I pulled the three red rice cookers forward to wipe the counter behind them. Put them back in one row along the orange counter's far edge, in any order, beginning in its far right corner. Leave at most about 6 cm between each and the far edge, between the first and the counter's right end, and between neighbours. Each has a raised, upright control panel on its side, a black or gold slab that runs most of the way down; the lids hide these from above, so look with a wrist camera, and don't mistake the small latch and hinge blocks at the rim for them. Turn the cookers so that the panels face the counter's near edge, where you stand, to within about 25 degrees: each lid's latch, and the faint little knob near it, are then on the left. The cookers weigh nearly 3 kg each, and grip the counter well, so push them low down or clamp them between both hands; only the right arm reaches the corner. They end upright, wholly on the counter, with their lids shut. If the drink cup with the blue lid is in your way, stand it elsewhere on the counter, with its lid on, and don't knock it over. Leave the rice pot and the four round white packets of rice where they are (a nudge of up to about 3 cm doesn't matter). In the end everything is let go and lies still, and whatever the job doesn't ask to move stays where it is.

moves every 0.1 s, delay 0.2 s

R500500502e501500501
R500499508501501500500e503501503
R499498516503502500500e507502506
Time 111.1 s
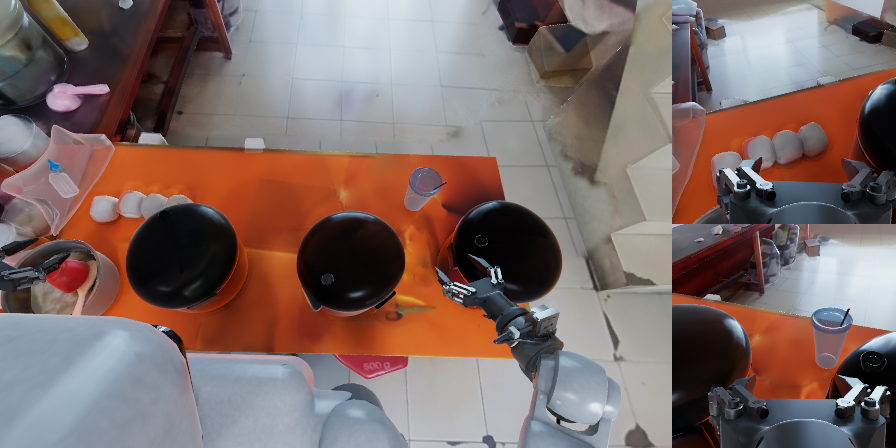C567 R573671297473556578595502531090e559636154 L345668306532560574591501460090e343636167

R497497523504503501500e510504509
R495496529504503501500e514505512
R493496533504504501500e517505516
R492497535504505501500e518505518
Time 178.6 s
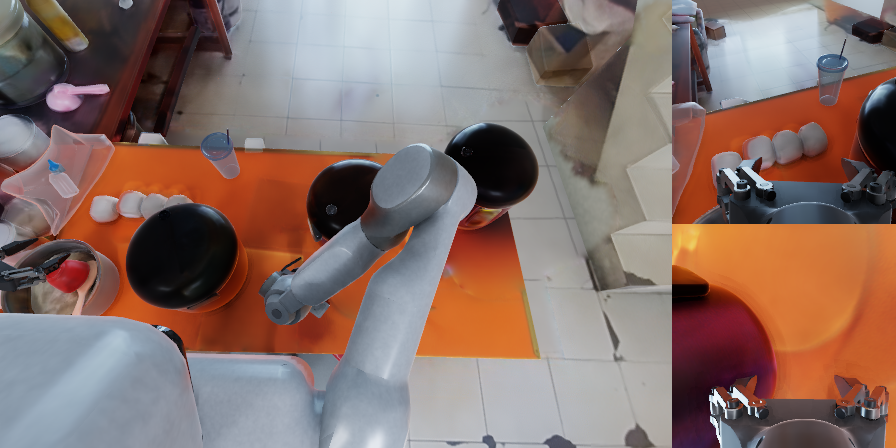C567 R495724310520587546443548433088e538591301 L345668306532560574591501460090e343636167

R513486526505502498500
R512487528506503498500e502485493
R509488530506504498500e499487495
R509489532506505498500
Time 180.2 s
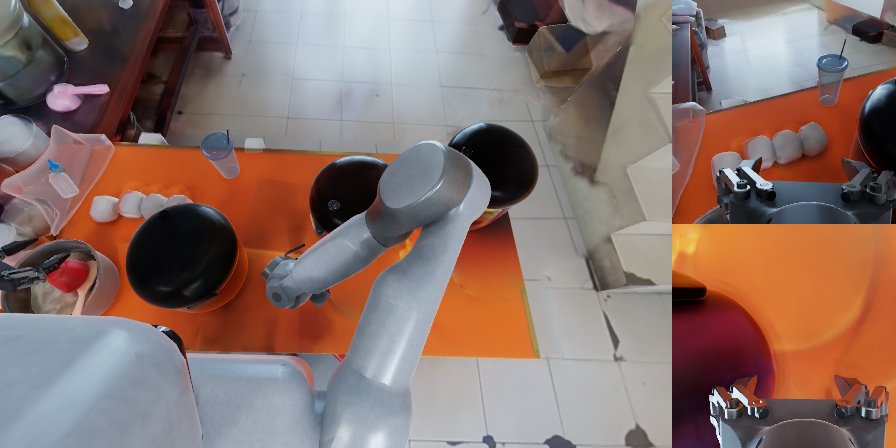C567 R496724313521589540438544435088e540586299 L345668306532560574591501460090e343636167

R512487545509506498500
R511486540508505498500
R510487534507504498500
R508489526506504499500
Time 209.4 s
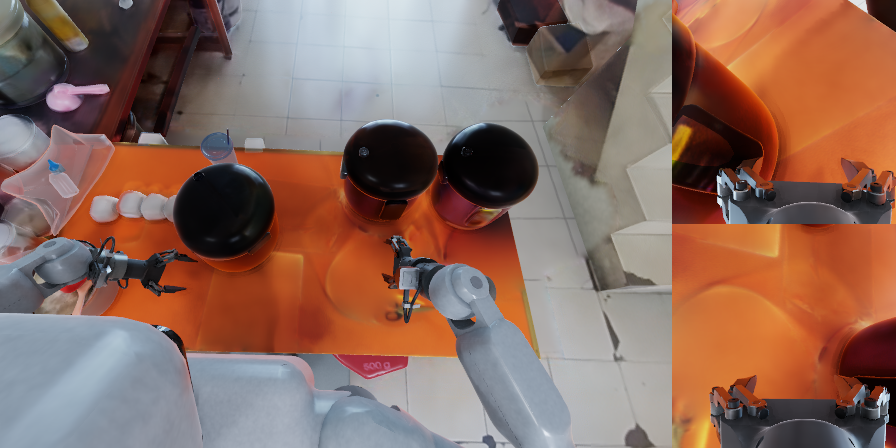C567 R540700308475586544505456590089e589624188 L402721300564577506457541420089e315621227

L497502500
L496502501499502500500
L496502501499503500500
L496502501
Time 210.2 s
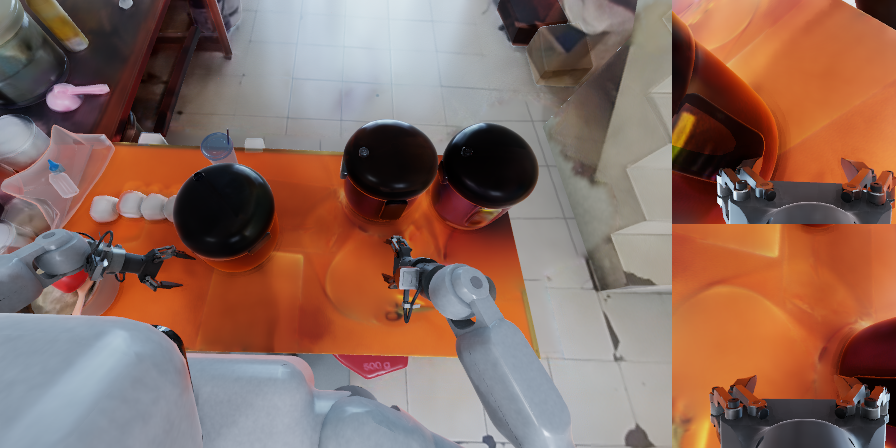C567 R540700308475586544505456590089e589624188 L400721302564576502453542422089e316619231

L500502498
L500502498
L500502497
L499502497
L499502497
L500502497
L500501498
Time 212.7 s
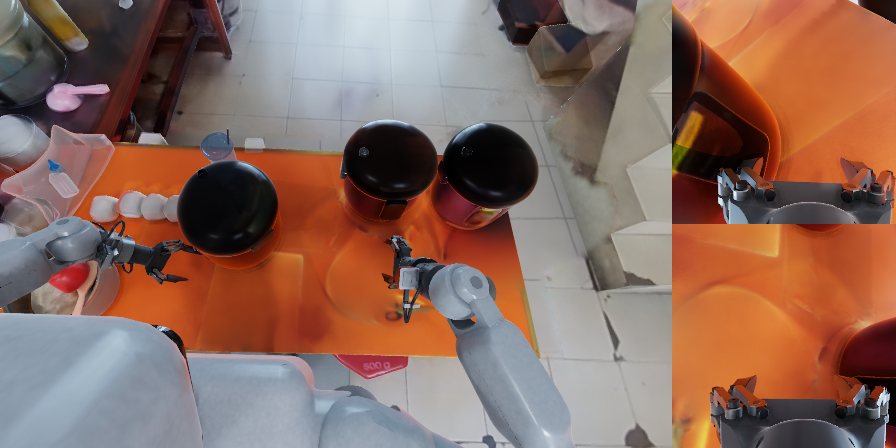C567 R540700308475586544505456590089e589624188 L404721306562578498450538422088e317616242

L517489511503497497500
L519489511503497497500
L519489511503498497500
L519490511503498497500
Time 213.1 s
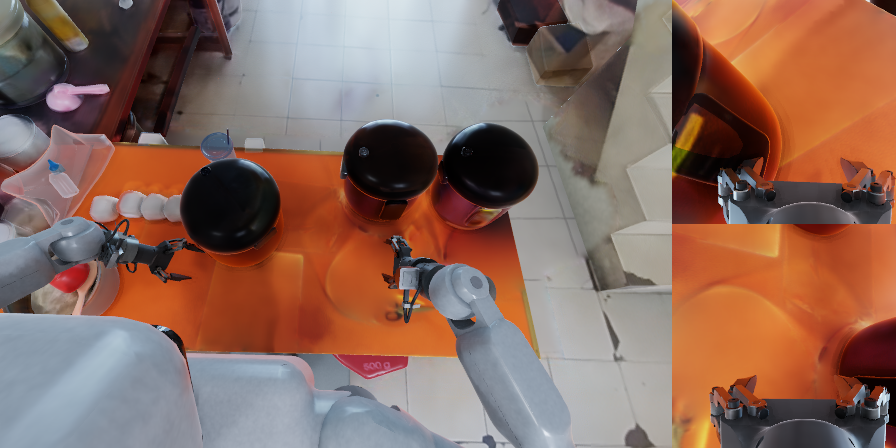C567 R540700308475586544505456590089e589624188 L406721307562578500453538420088e317616243

L525488516504496497500e502497512
L526487515504496496500e502497511
L525488511503498497500
L520489510503497497500
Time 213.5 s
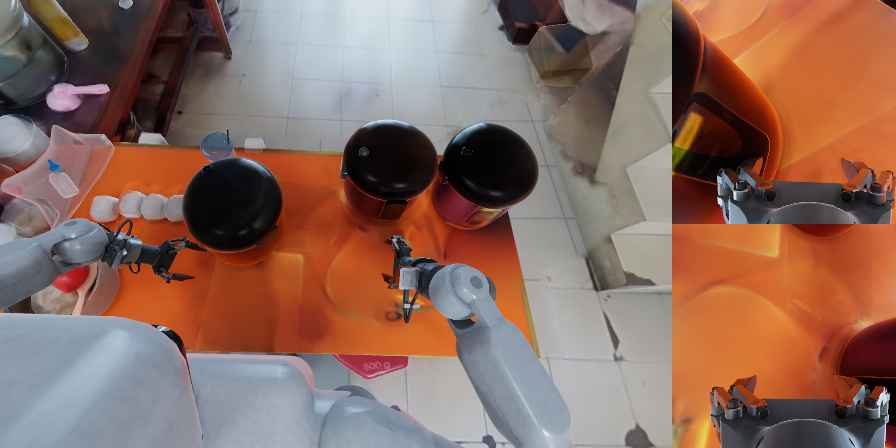C567 R540700308475586544505456590089e589624188 L408721308562579502455538419089e317616244

L521489510503497496500
L517490510503498497500
L517490511503498498500
L523490516504497497500e503497513
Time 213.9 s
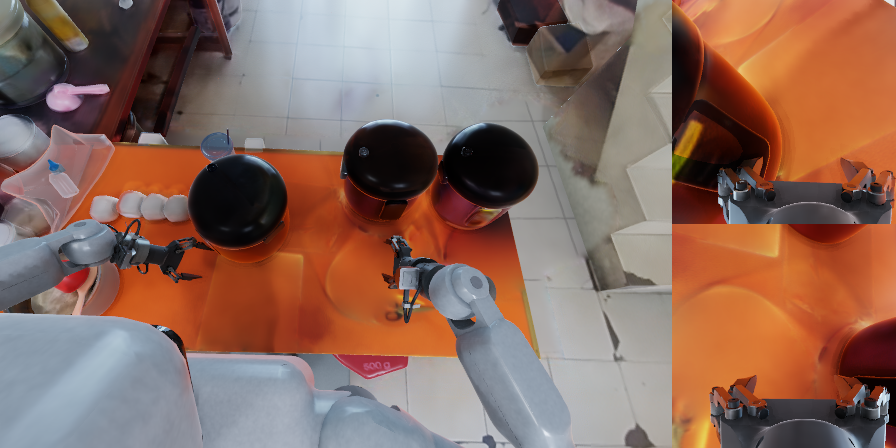C567 R540700308475586544505456590089e589624188 L412721308562578504458538417088e318615247

L522490512504498497500
L529487520505496496500e504497518
L530487518505496497500e504497518
L527488512504498497500
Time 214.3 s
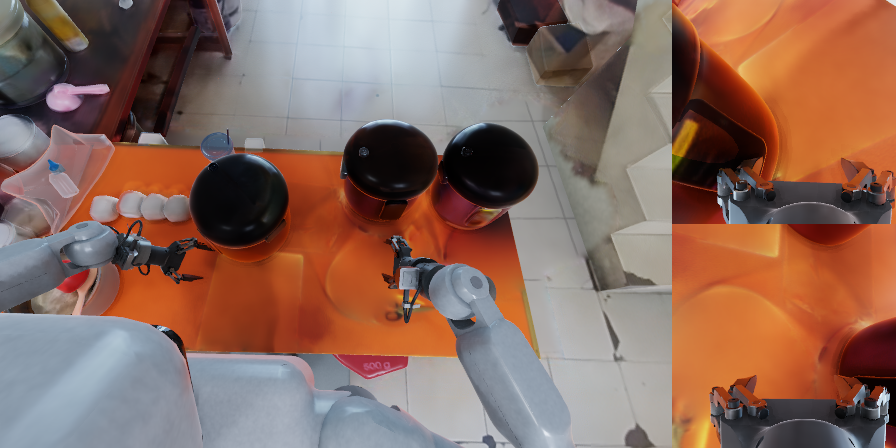C567 R540700308475586544505456590089e589624188 L414722309561579506460537416089e318615247

L542482524506496496500e507495528
L500500500500500500500
L500500500500500500500
L496501493
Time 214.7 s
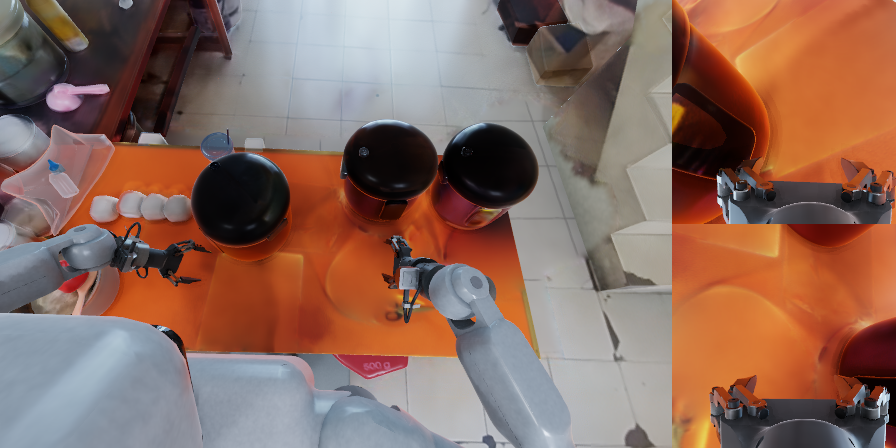C567 R540700308475586544505456590089e589624188 L411723308560580506463535414089e317615245

L495502498
hold
hold
hold
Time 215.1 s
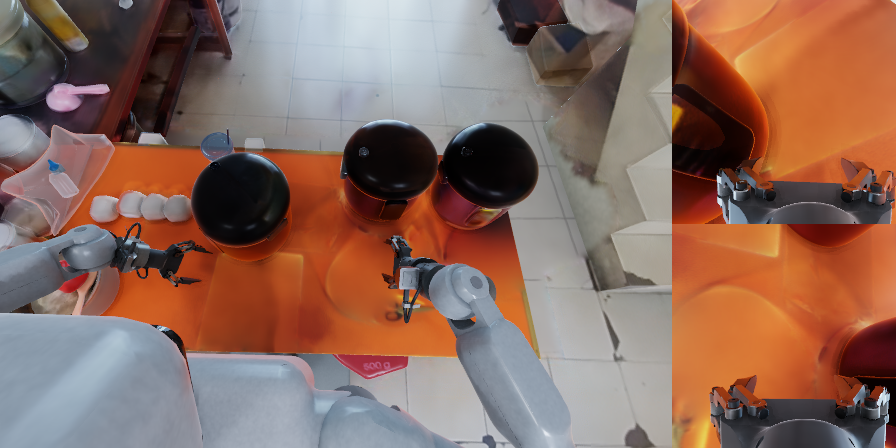C567 R540700308475586544505456590089e589624188 L411723307560580505462534414089e317615245

hold
L497497505501502500500
L495497508502504501500
L494498510502504502500
L495498510502505501500
L495498511502505501500
L494499511502504502500
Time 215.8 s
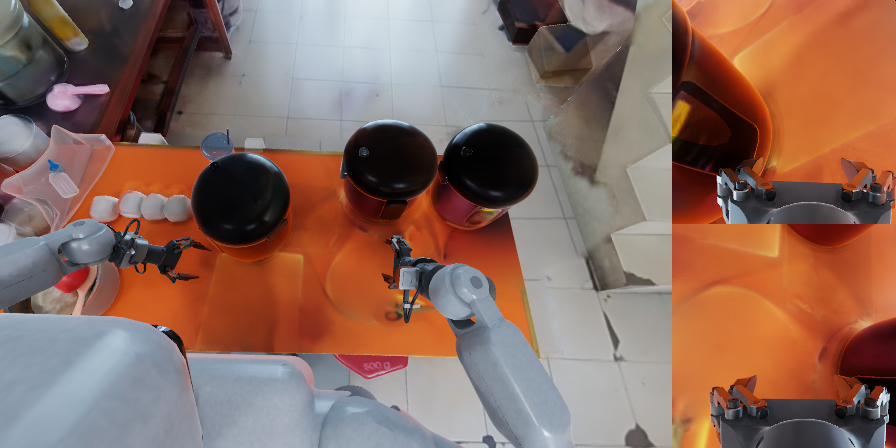C567 R540700308475586544505456590089e589624188 L410723309560580503457536417089e318615247

L495498511503505501500
L495498512503506501500
L495498513503505501500
L496498511503504501500
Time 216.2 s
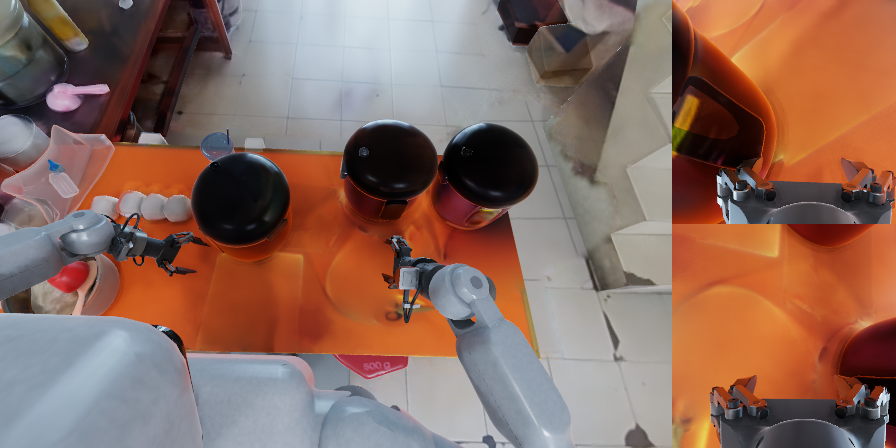C567 R540700308475586544505456590089e589624188 L408722313559581501450538422089e319613251

L495499509502504501500
L495498509502505501500
L493498510503504501500
L493497510503504501500
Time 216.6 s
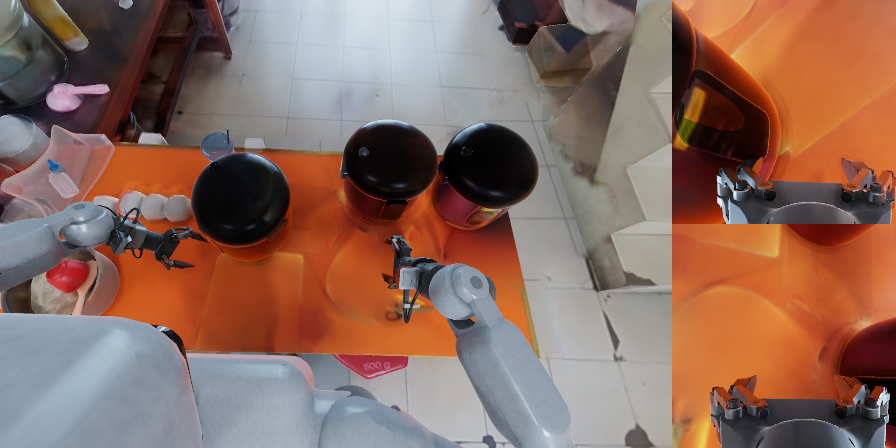C567 R540700308475586544505456590089e589624188 L406722316558581500444539427089e320612254

L496498510502504500500
L498498512502505501500
L501499512502505501500
L503500512502504500500
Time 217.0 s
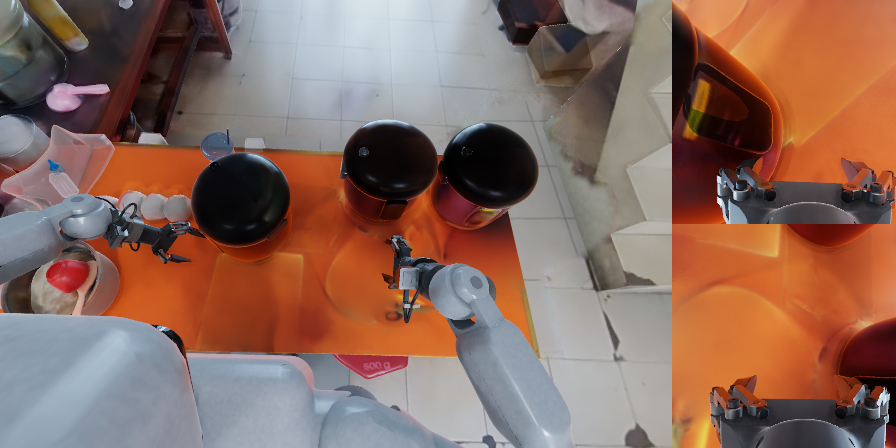C567 R540700308475586544505456590089e589624188 L404721320557582498439541432089e321611257

L503501511502503500500
L504498511503503500500
L509496506502502499500
L514495503
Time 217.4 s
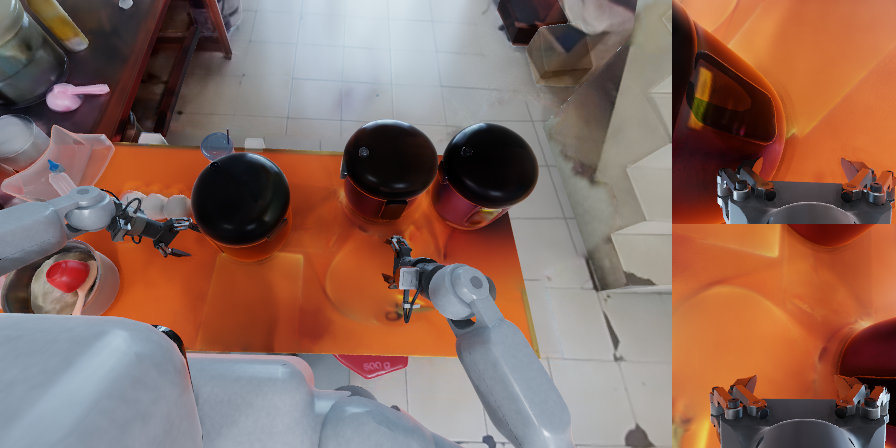C567 R540700308475586544505456590089e589624188 L404722324555583497434541437089e323611261

L517494500
L520492497501501497500
L522489496501502497500
L523487495501502496500
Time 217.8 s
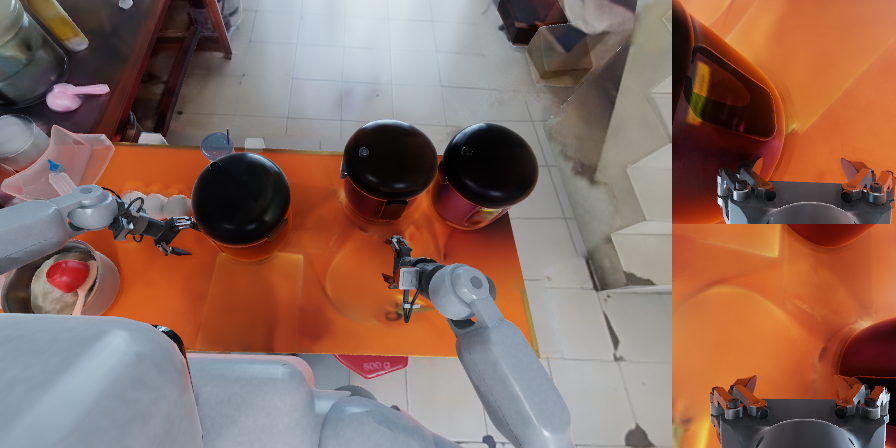C567 R540700308475586544505456590089e589624188 L404723325554584498434540437089e323610262

L523486497501502496500
L522487499501501496500
L523489499501499496500
L524489497500498496500
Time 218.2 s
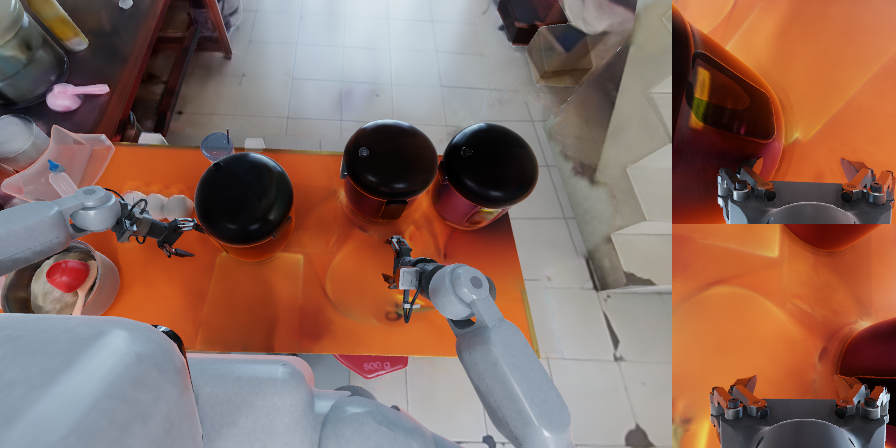C567 R540700308475586544505456590089e589624188 L407722323554584497434540437088e323610262

L525488495500498496500
L524489495501498496500
L528488496501496496500
L529488492500497495500
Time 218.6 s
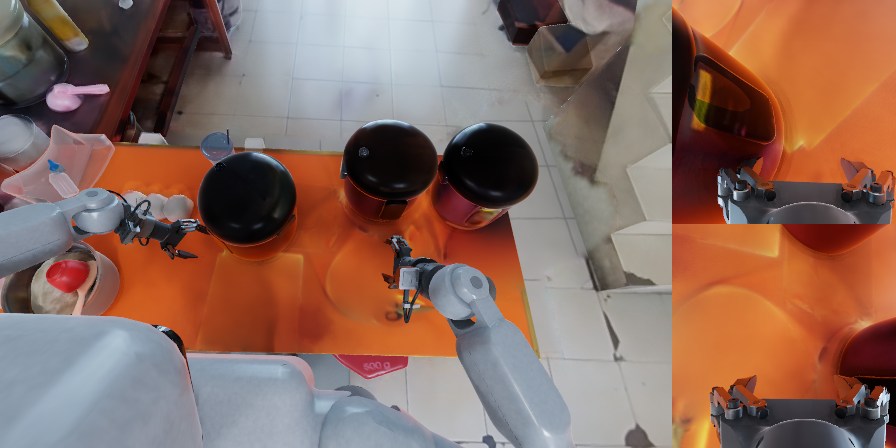C567 R540700308475586544505456590089e589624188 L409721322554584499436540434089e323610262

L525490494500497495500
L523492495500497496500
L524491495501497496500
L524490495501497496500
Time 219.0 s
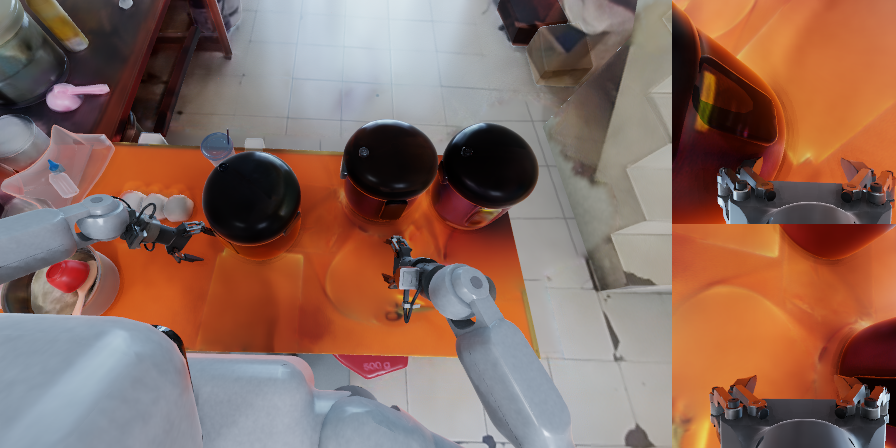C567 R540700308475586544505456590089e589624188 L414720320555584502441540430089e323610262

L524490495500497495500
L523491497500498496500
L523492497501498496500
L523491497501497496500e500504501
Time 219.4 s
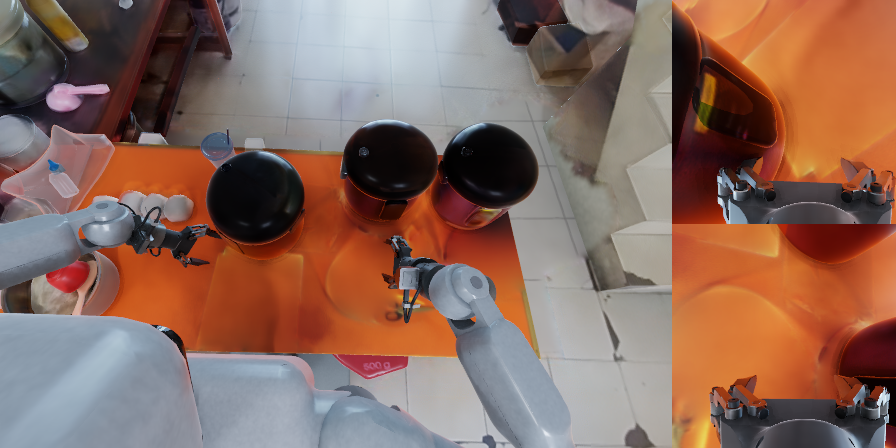C567 R540700308475586544505456590089e589624188 L418720318555583504446540426088e323611262

L522491497501497496500
L522490498501497496500
L523491498501497496500
L520492501502497497500
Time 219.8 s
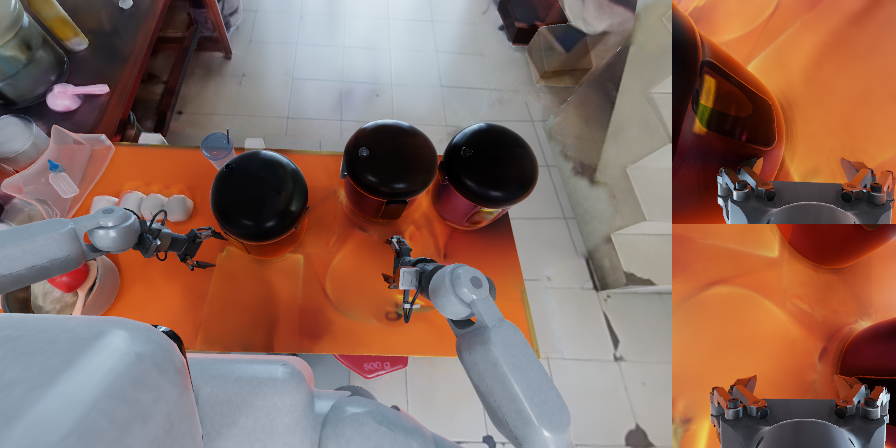C567 R540700308475586544505456590089e589624188 L423720316556582506450540423088e323612262

L521492503502497497500
L525490504502495496500e503501508
L528488503503496496500e504501509
L528489501502497496500
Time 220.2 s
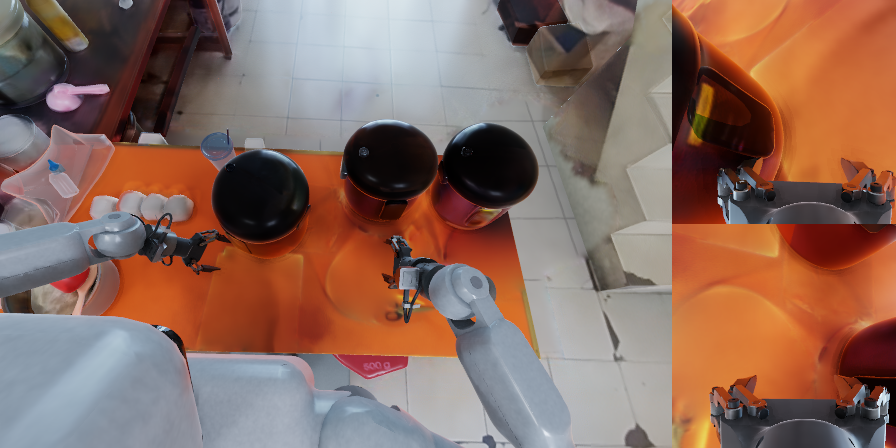C567 R540700308475586544505456590089e589624188 L426721314556582508455539419089e323612263

L543484506504494494500e508501518
L542486502503494495500e507502517
L539486496502498495500
L519491500501498497500
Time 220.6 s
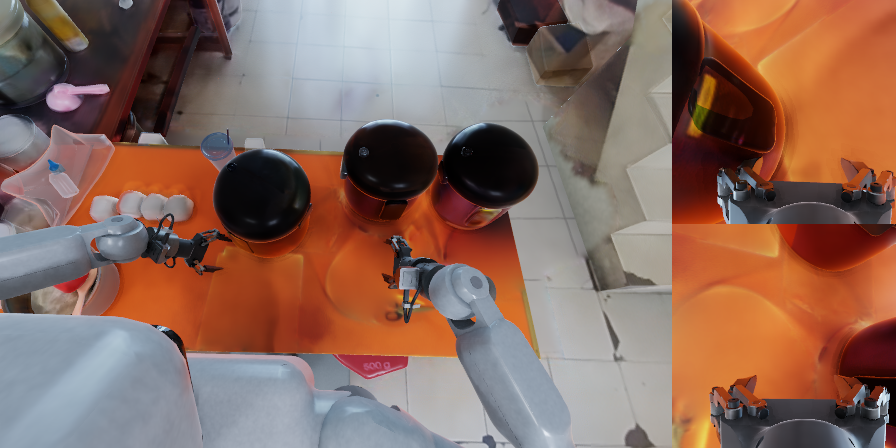C567 R540700308475586544505456590089e589624188 L430721315556582512461539417089e324613264

L512494503501498498500
L514493503502499497500
L518492503502497497500e504501508
L517492502502498497500
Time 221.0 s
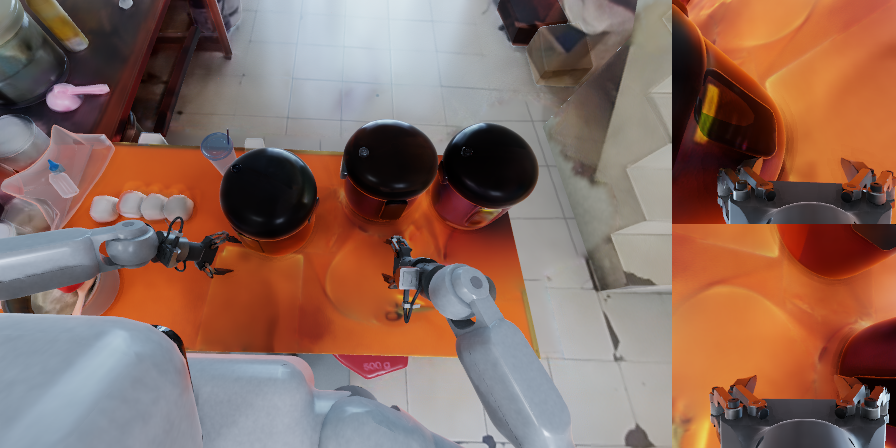C567 R540700308475586544505456590089e589624188 L435719313557581513464539415089e325613267

L513492503502500497500
L513492503502500497500
L516491504502499497500e503501507
L515492503502499498500
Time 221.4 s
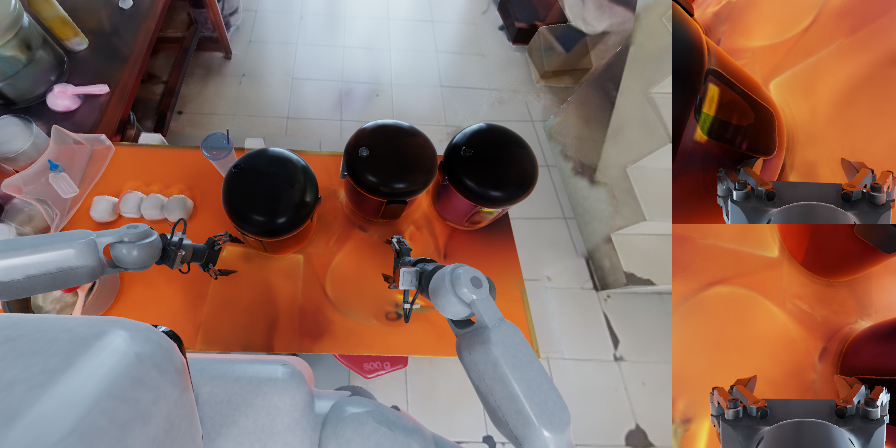C567 R540700308475586544505456590089e589624188 L437719313557581515468539414089e326614269

L513492503502499498500
L512491504502500497500
L511491504502500497500
L512492504502499497500
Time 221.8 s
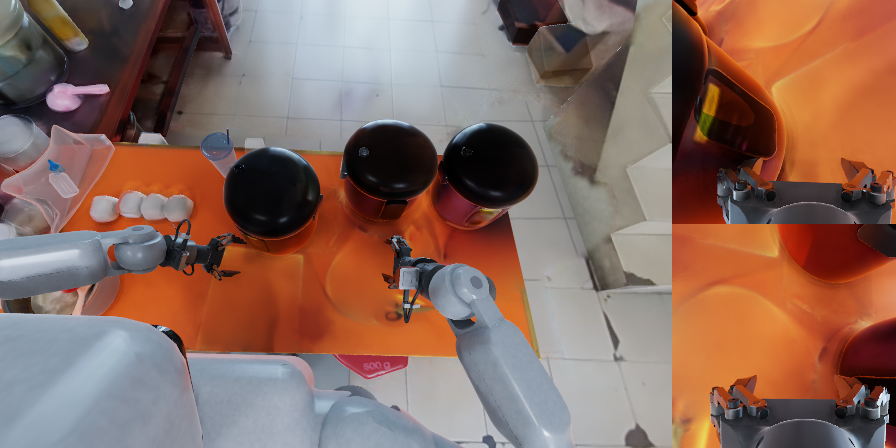C567 R540700308475586544505456590089e589624188 L440719312557581516470539413089e327614270

L513492504502499498500
L513492504502499498500
L512492504503500497500
L512492504503500497500
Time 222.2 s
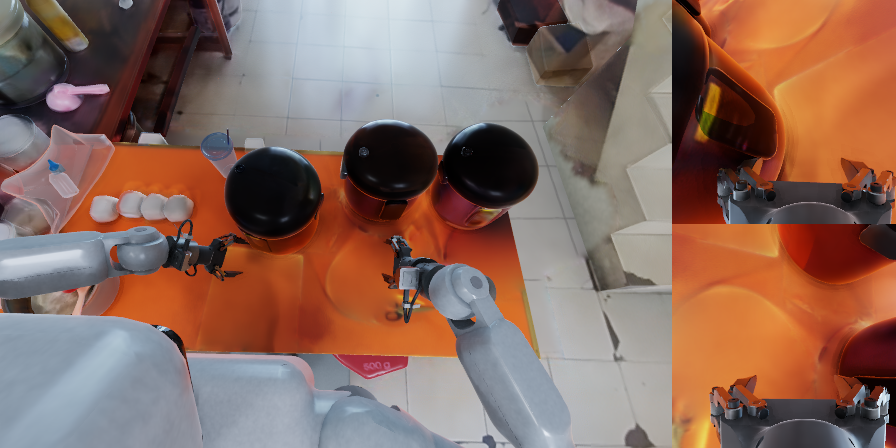C567 R540700308475586544505456590089e589624188 L441719312557581517472538412089e328614271

L512491504502499498500
L512491504502499498500
L511492505503500497500
L509492505503500498500
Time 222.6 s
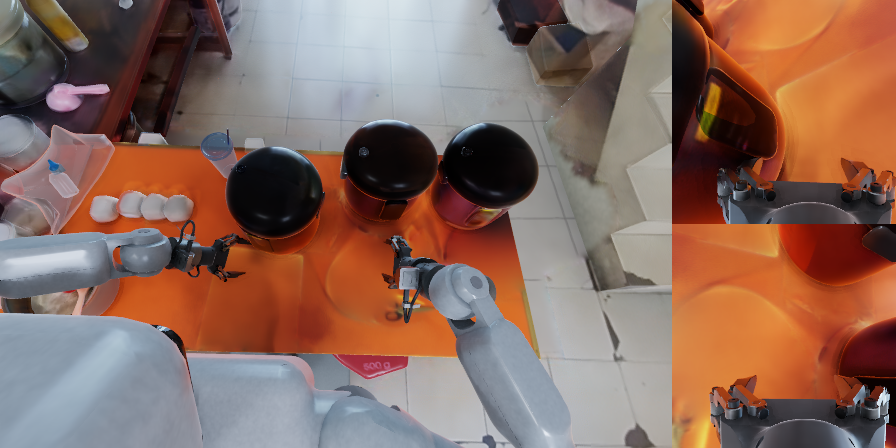C567 R540700308475586544505456590089e589624188 L443719312557580518474538411089e328615273

L507492505502501498500
L507492505502501498500
L500500500500500500500
hold
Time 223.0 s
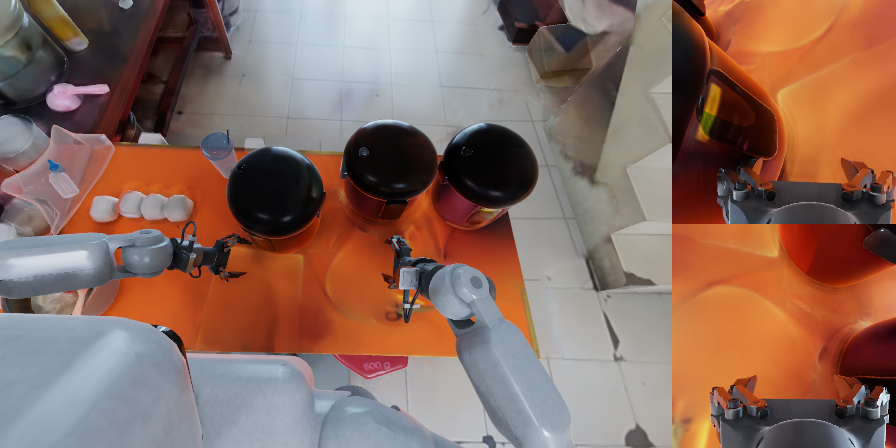C567 R540700308475586544505456590089e589624188 L444719312557580519474539411089e328615273

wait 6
L500498497500499500500
L501499493500497500500
L503500490500496500500
L505502488500496500500
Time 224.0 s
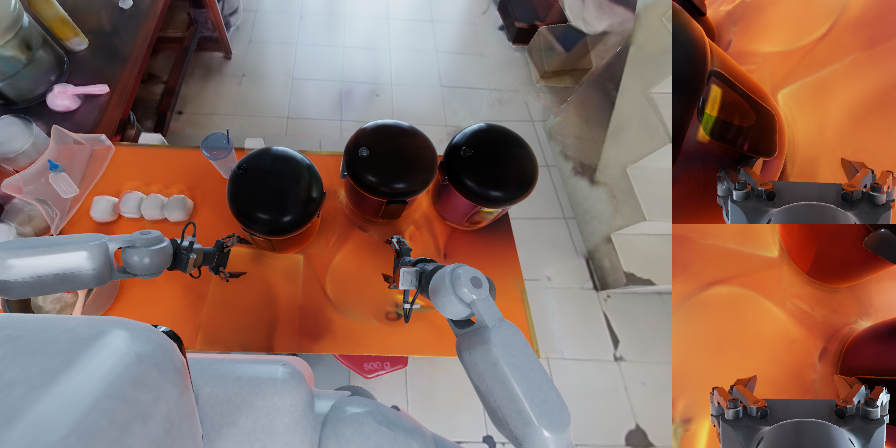C567 R540700308475586544505456590089e589624188 L444719312557580520476539411089e328615273

L508502489500497499500
L510503488499497499500
L512503488499498499500
L515501488499498499500
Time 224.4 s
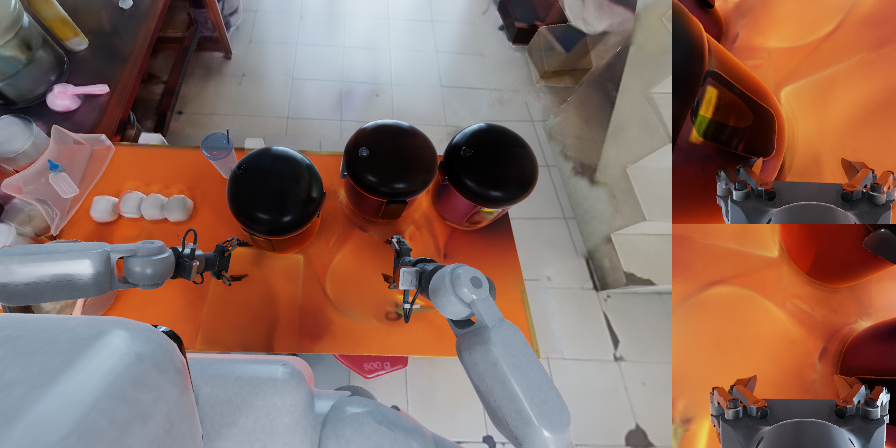C567 R540700308475586544505456590089e589624188 L444719311554580526482541411090e329617273

L518500487499498499500e511502517
L520499486499499498500e513501519
L518500487499499498500
L516500490499498499500
